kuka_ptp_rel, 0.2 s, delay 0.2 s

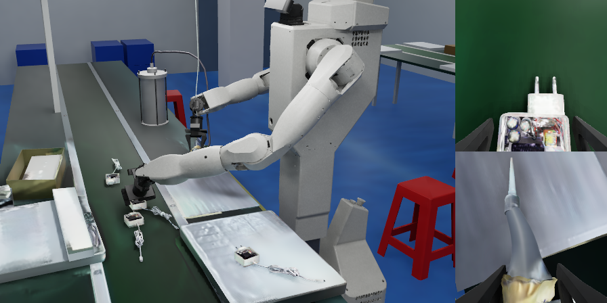R joints 36 -55 -17 111 0 -18 65, 355 -413 103, 17 46 -87, 94 -35 0, 50. L joints 47 6 -61 -43 7 17 49, 688 -134 17, 8 -64 -77, -99 -13 0, 77. Camera 958 1705 893, -32 -88 -34, -94 34 0

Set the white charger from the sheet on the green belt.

R: GRIP(8.6)
L: PTP_REL {A1 0.15, A2 0.96, A3 0.28, A4 -2.28, A5 0.06, A6 1.73, A7 0.46}
L: GRIP(80.4)
